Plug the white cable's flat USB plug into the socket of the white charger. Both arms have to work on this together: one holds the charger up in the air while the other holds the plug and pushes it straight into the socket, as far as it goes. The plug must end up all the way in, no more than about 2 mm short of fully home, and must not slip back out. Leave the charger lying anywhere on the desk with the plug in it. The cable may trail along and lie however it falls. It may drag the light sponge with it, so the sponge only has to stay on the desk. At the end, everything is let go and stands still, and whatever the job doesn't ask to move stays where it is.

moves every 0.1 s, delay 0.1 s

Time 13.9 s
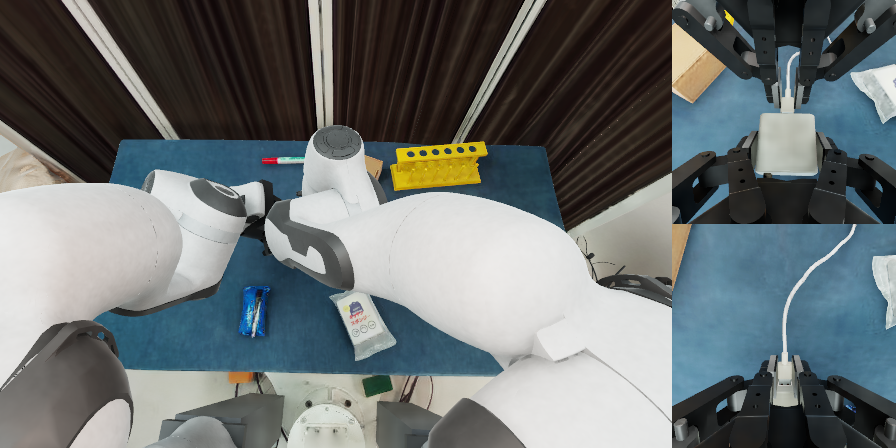C568 R490696325488599499510500400013e539563243 L479697324563577508511500401048e441559245

R489498497 L508498500
R489498497 L508498500
R489498497 L508498500
R489498497 L508498500
R489498497 L508498500
R490498497 L508498500
R490498496 L508498500
R490498496 L508498500
R490498496 L508498500
R490498496 L508498500
R488498496 L508498500
R487498496 L508498500
R487498496500500503490 L508498500
R487498496500500504490 L508498500
R488498497500499503490 L508498500
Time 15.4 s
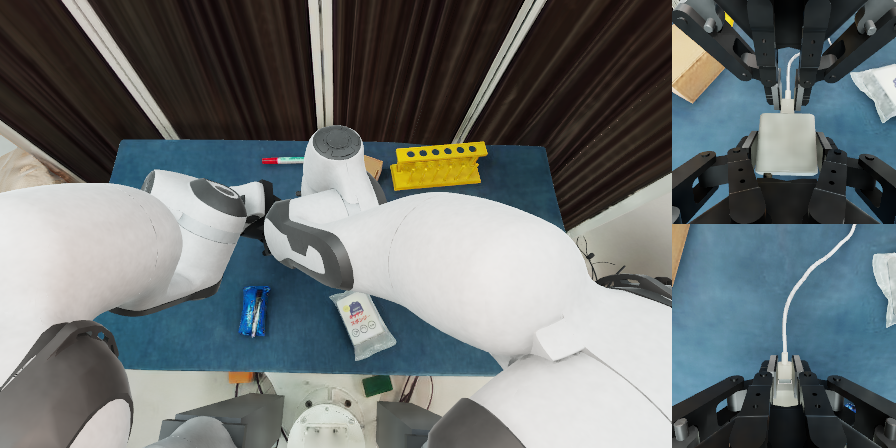C568 R489696325487599499510500400013e539563243 L479697324563577508511500401048e441559245

R491499497 L507498500
R491498497 L507498500
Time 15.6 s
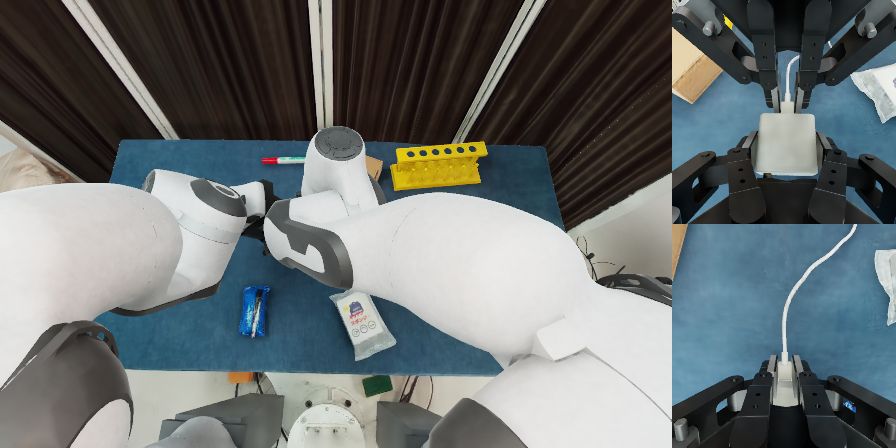C568 R489696325486599499510500401013e539563243 L479697324563577508511501401048e441559245

R491498497500501500490 L507498500
R491498497500500499490 L507498500
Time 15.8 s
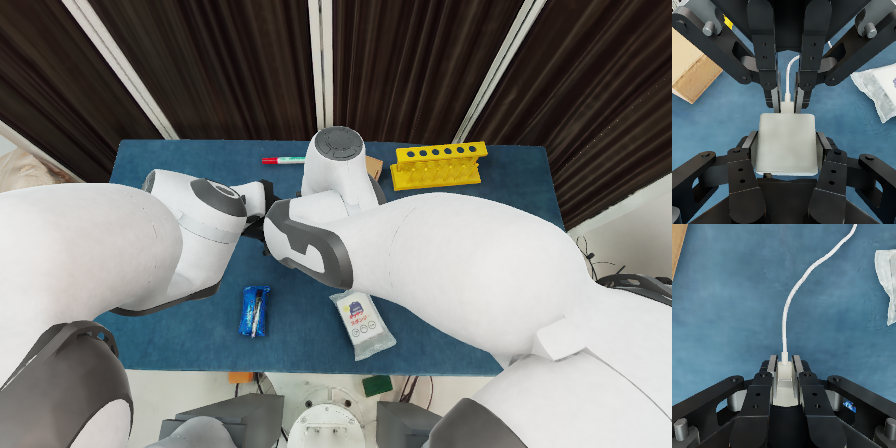C568 R489696325486599499510500400013e539563243 L479697324563577508511501401048e441559245

R491498497 L507498499
R491498497 L507498499
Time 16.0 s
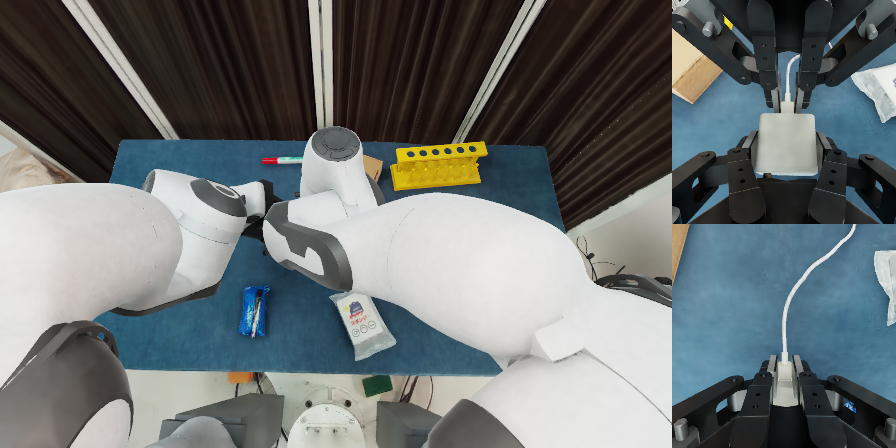C568 R489696325487599499510500401013e539563243 L479697324563577508511501401048e441559245

R491498497 L507498500
R491498497 L507498500
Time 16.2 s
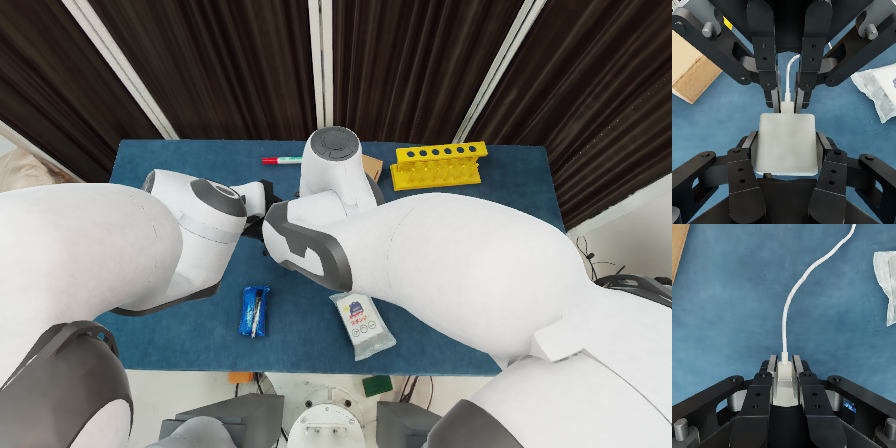C568 R489696325488599499510500401013e539563243 L479697324563577507511500401048e441559245

R491498497 L507498500
R491498497 L507498500
R491498497 L507498500
R491498497 L507498500
R491498497 L507498500
R491498497 L507498500
R491498497 L507498500
R491498497 L507498500
R491498497 L507498500
R491498497 L507498500
R491498497 L507498500
R491498497 L507498500
R496498498 L507498500
R501498498 L507498500
R503498498 L507498500
R504499499500500500490 L505499499
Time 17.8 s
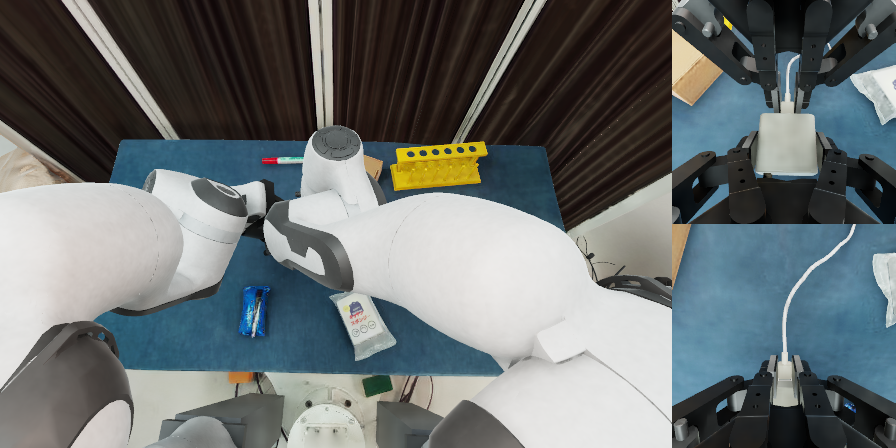C568 R490695325488599499510500401013e539562242 L480696324564577507511500401048e441559245

R501500499500500500522
R499500499500500500522
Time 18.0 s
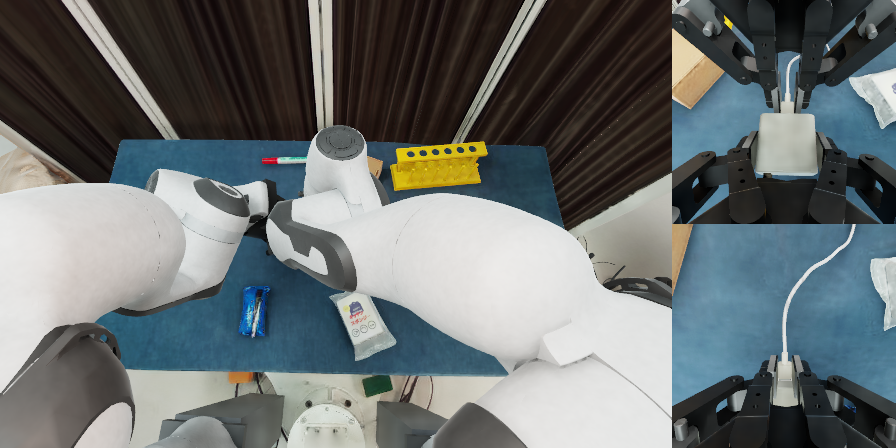C568 R491695325488599499510500401013e540562242 L481696324564577507511500401048e442559245

R499500499500500500522
R499500500500500500512 L497501500
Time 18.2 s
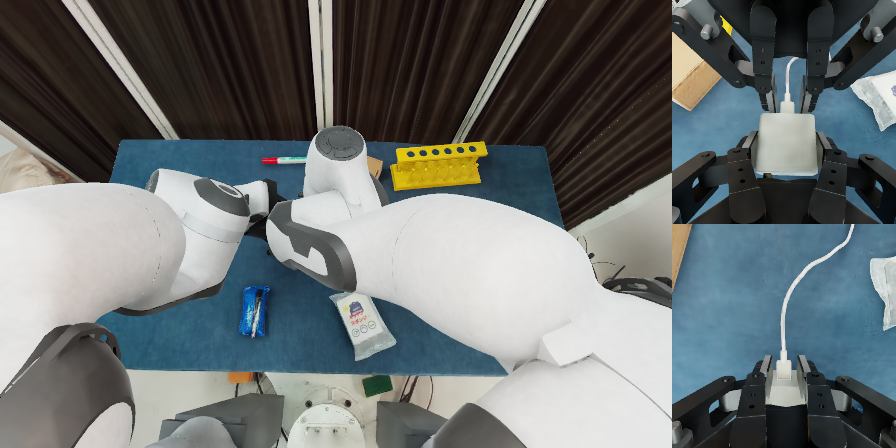C568 R491695325488599499510500401027e540562242 L482696324564576507511500401048e442559245

R501495500 L498508499
R501491500 L498514499
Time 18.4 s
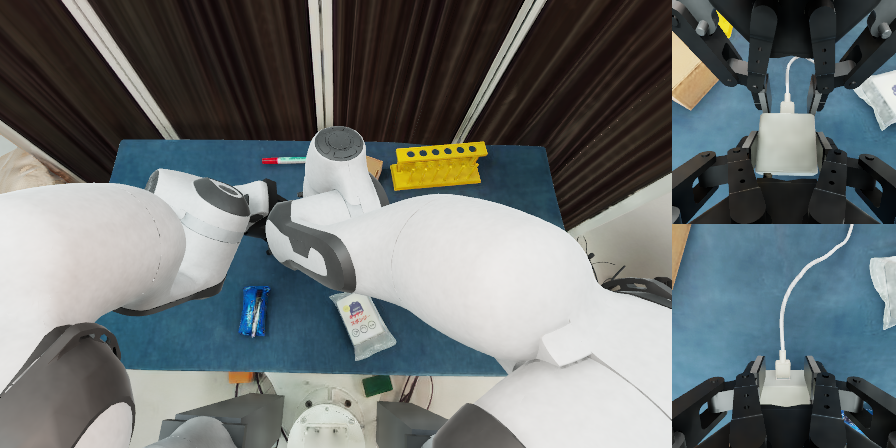C568 R491695325488599499510500401035e540562242 L481696324564576507511500401048e442559245

R503482500 L499525500
R504478500 L500529502
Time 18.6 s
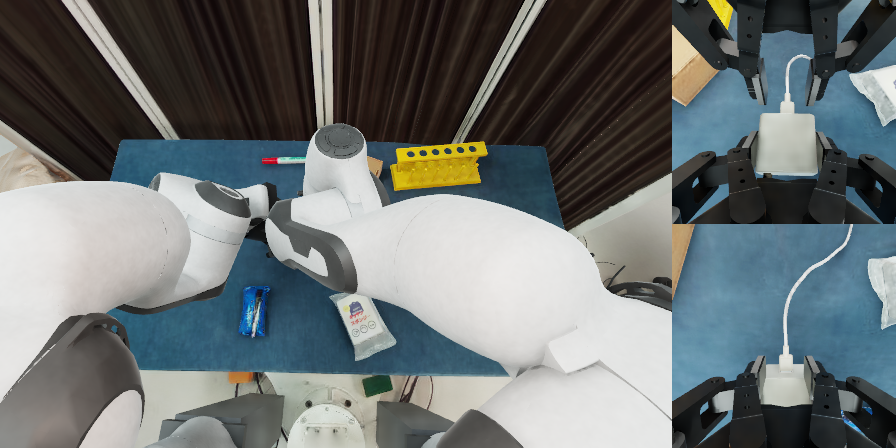C568 R491693325488599499510500401035e540561241 L481700323564576507511500401048e443560247

R511474501 L500532502
R517474502 L500530502
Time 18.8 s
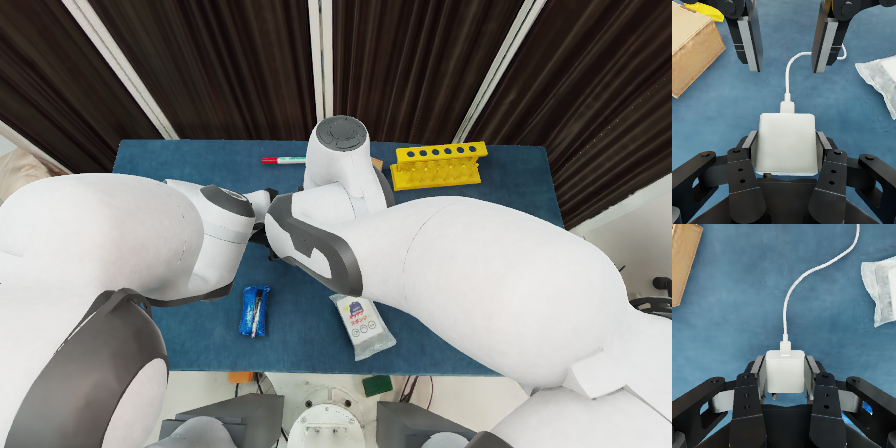C568 R492688325488599499510500401035e541560238 L481706323564577507511500401048e445563252

R523476502 L500521502
R524479502 L501514502
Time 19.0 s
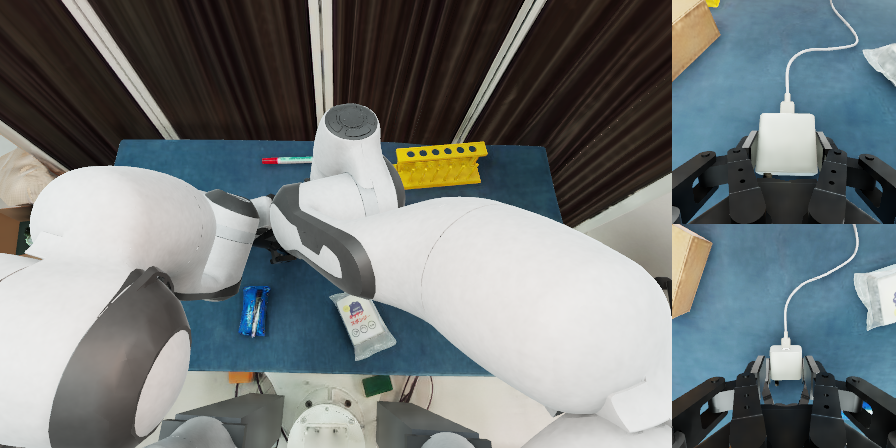C568 R496683326488599499510500400035e543558234 L481712323564577507511500401048e447566256

R520485501 L500507501
R517488501 L500506501
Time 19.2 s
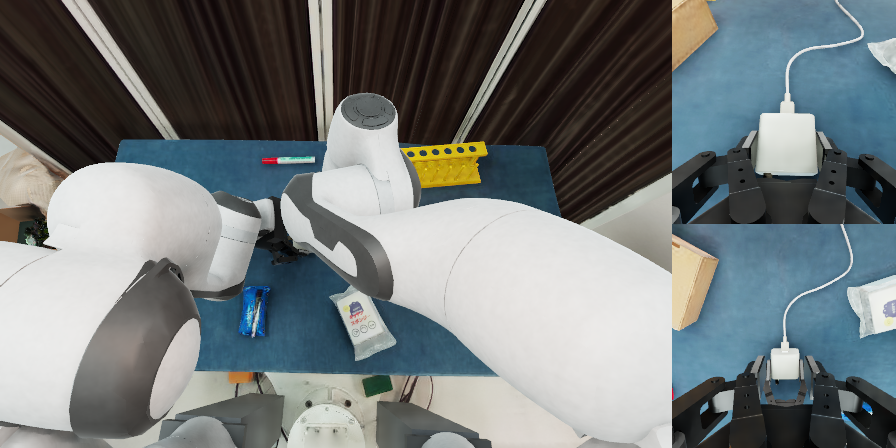C568 R501679326488599499510500400035e545556232 L481715323564577507511500401048e447568258

R511492500 L500504500
R508493500 L500503501
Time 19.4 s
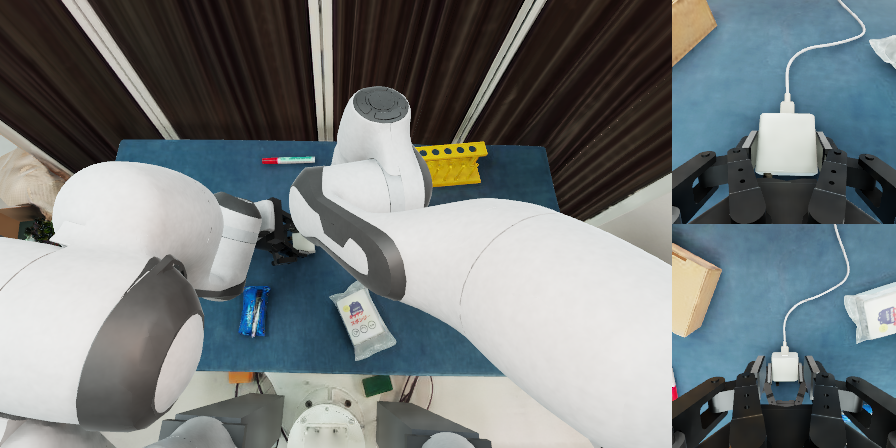C568 R504676326488599499510500400035e546556230 L481716323564577507511500401048e448568259

R503497499
R500499499
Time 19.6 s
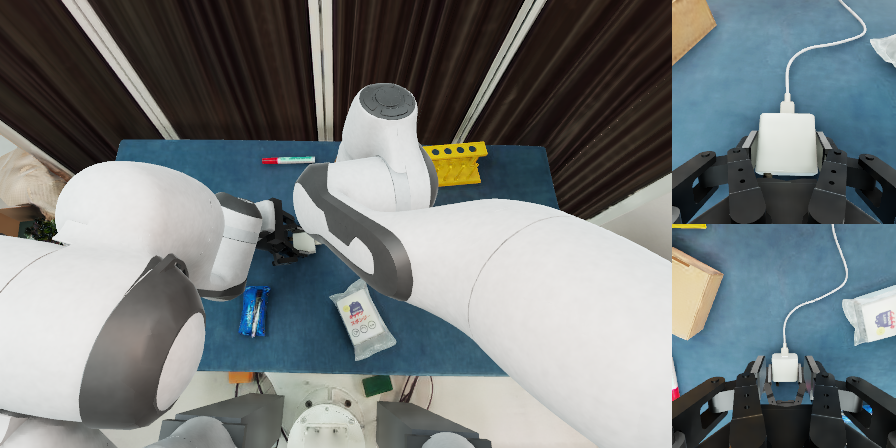C568 R506675326488599499510500400035e547555229 L481716323564577507511500401048e448569259

hold
hold
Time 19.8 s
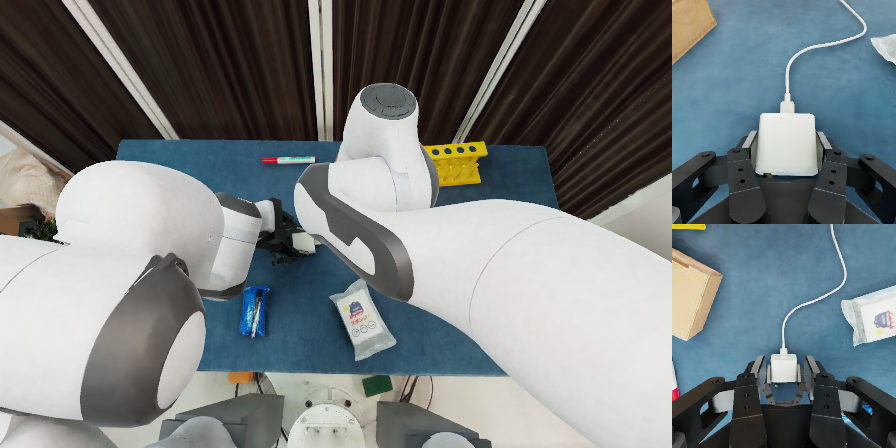C568 R506675326488599499510500401035e547555229 L481716324564577507511500401048e448569260

hold
L500500500500500500522
L500500500500500500522
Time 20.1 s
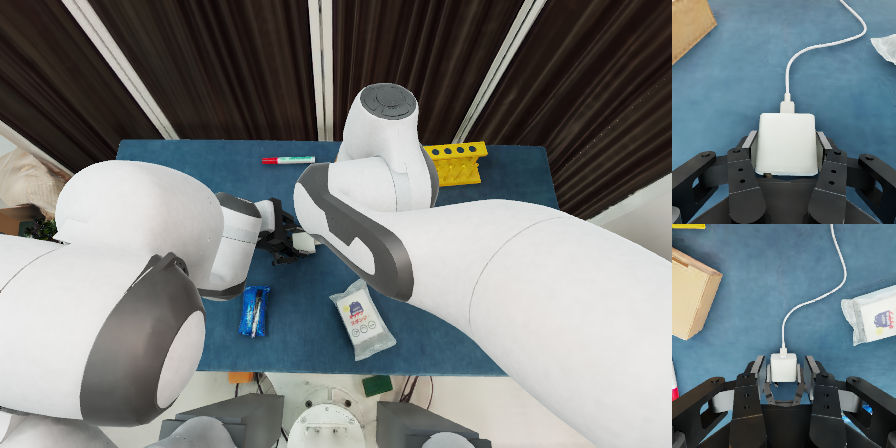C568 R506675326488599499510500401035e547555229 L481716324564576507511500401048e448569260

L500500500500500500522
L500501500500500500515
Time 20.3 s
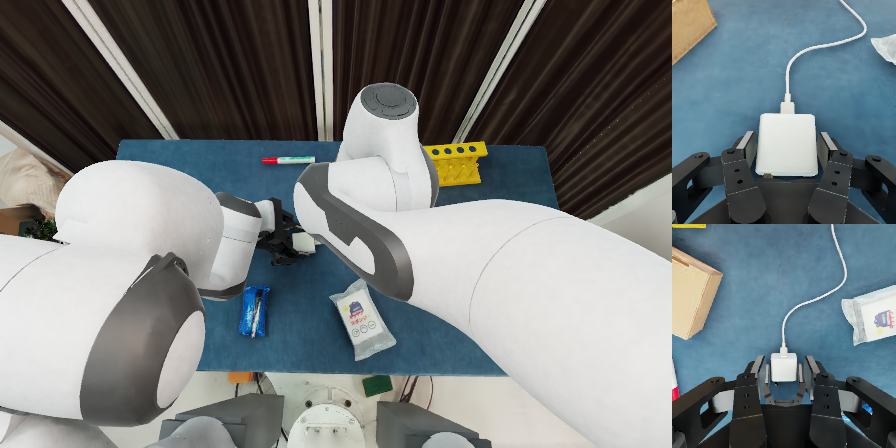C568 R505675326488599499510500401035e547555229 L481716324564576507511500401059e448569260

L496493499500500500506
L492485499
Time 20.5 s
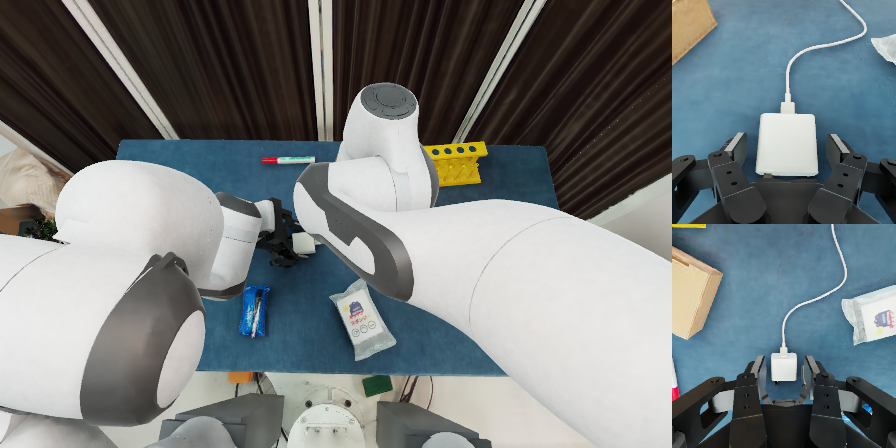C568 R505675326488599499510500401035e547555229 L481716324564576507511500401070e447568259

L485466497
L482455495
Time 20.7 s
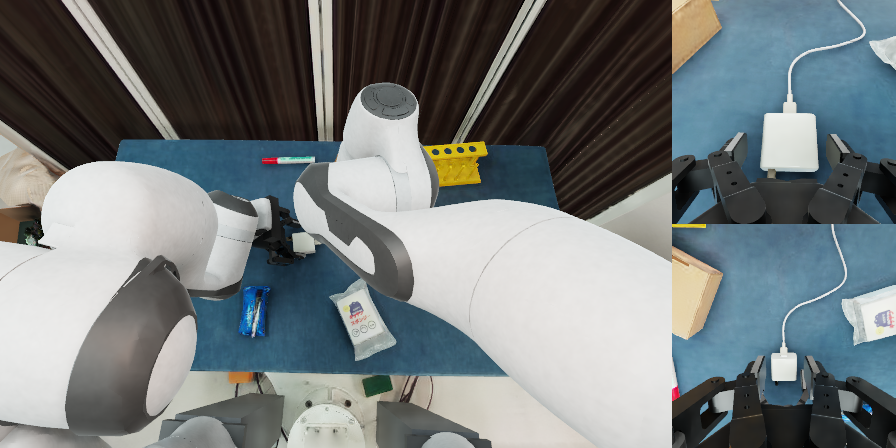C568 R505675326488599499510500401035e547555229 L479712324564576508511501401070e446566257

L483451494
L485454495
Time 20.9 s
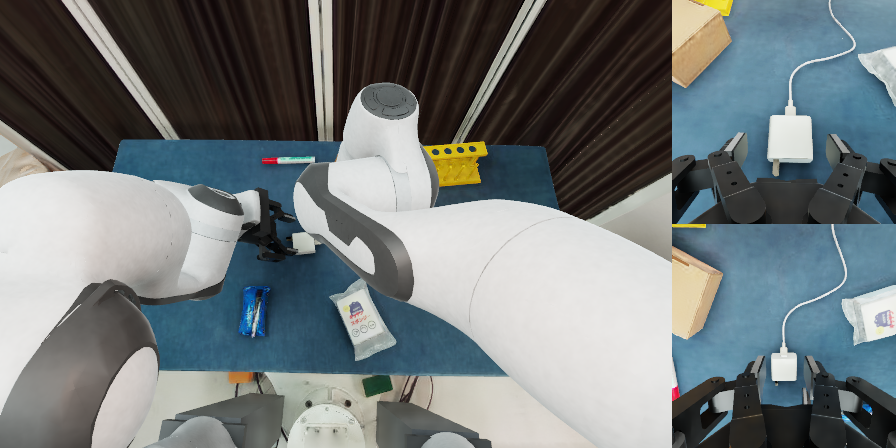C568 R505675326488599499510500401035e547555229 L475702324564576508511501401070e441561249

L490468496
L494479496
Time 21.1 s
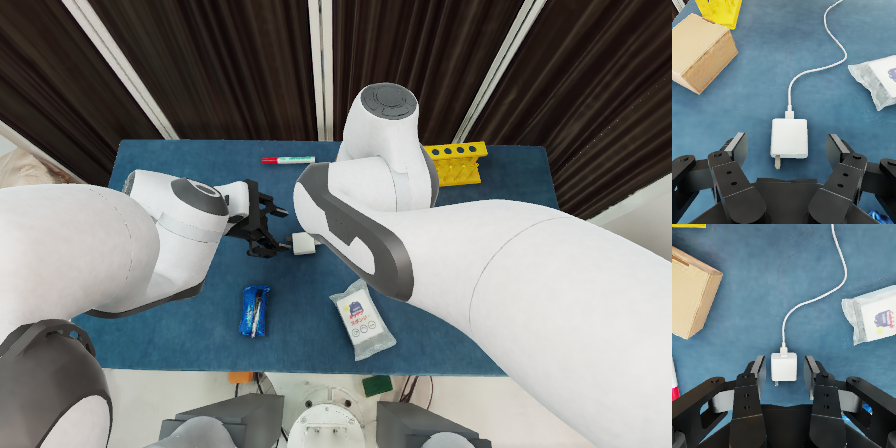C568 R505675326488599499510500401035e547555229 L473693324564576508511501401070e438557243

L498493496
L499498497
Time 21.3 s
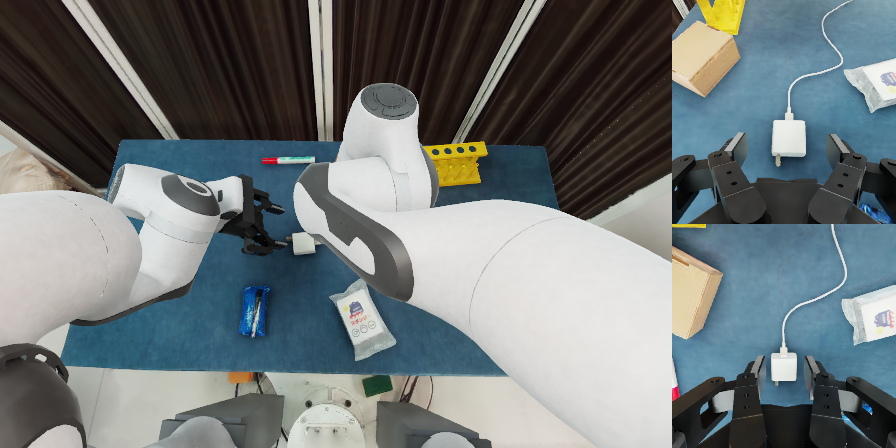C568 R505675326488599499510500401035e547555229 L472690323564576508511501401070e436556239

hold
hold
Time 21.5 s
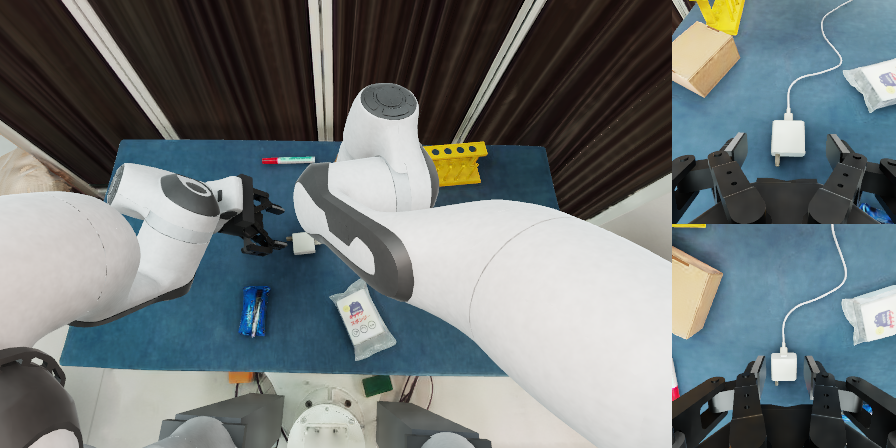C568 R505675326488599499510500401035e547555229 L471690323564576508511501401070e436556239

hold
hold
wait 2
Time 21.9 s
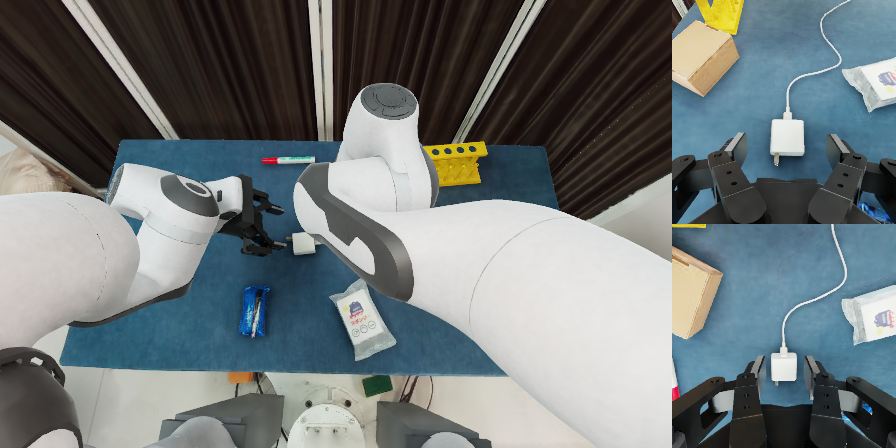C568 R505675326488599499510500401035e547555229 L471690323564576507511500401070e436556239

hold
hold
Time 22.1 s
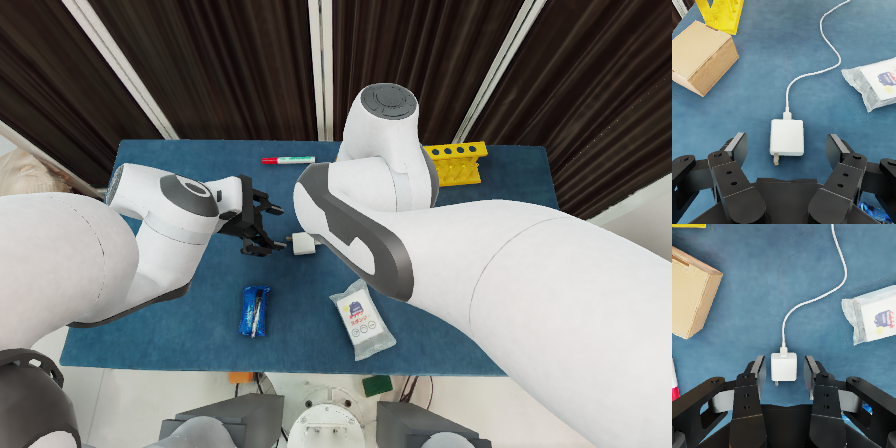C568 R505675326488599499510500401035e547555229 L471690323564576507511500401070e436556239

hold
hold
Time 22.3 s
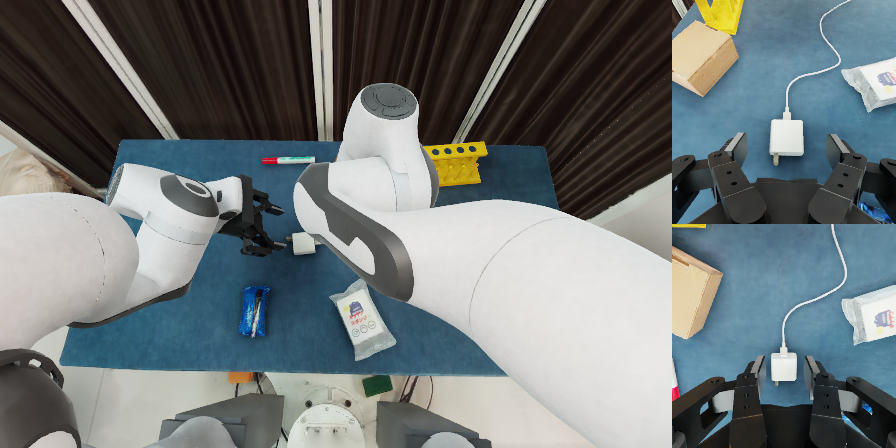C568 R505675326488599499510500401035e547555229 L471690323564576507511500401070e436556239

hold
hold
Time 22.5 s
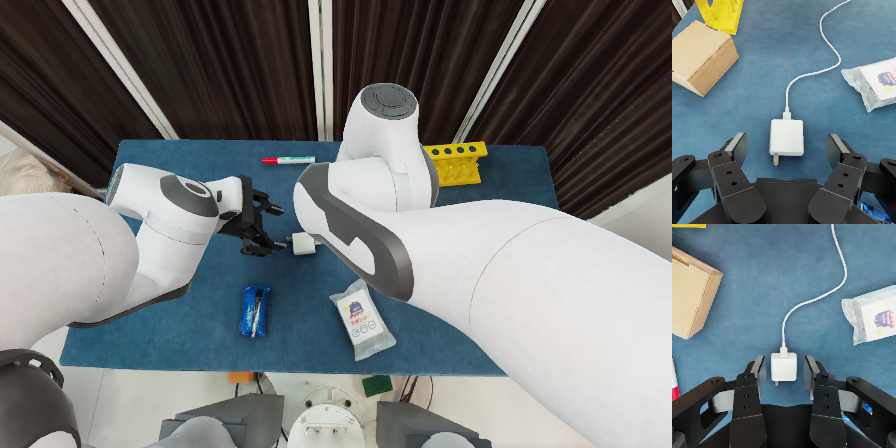C568 R505675326488599499510500401035e547555229 L471690323564576507511500401070e436556239

hold
hold
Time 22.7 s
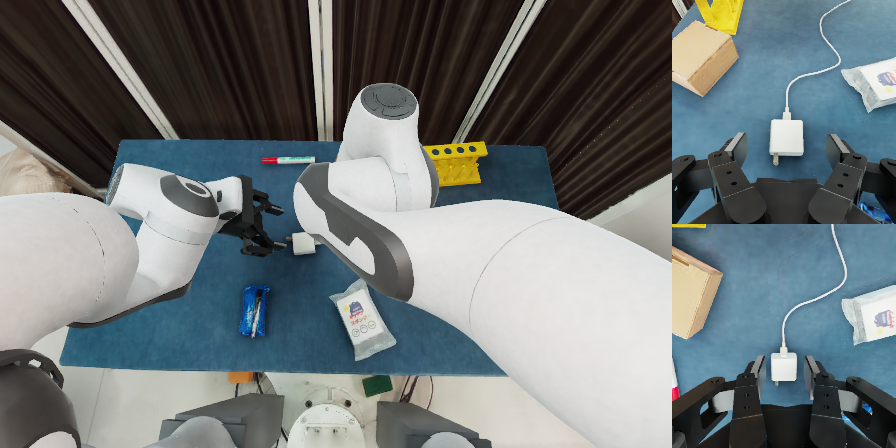C568 R505675326488599499510500401035e547555229 L471690323564576507511500401070e436556239

hold
hold
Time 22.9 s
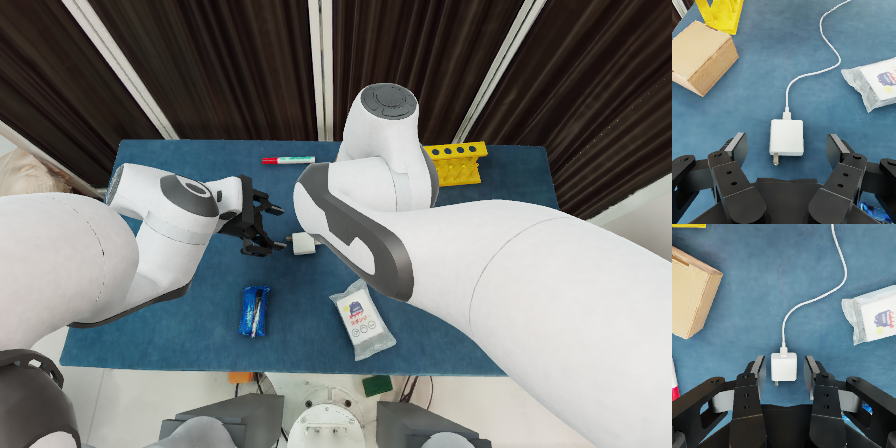C568 R505675326488599499510500401035e547555229 L471690323564576507511500401070e436556239

hold
hold
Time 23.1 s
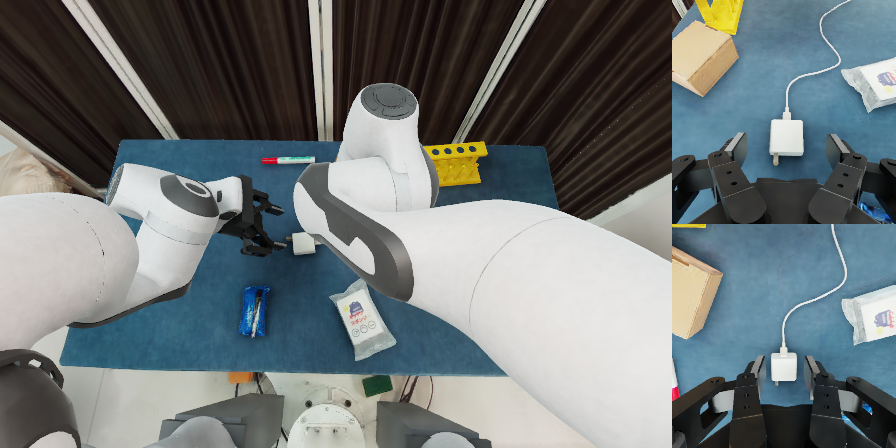C568 R505675326488599499510500401035e547555229 L471690323564576507511500401070e436556239

done
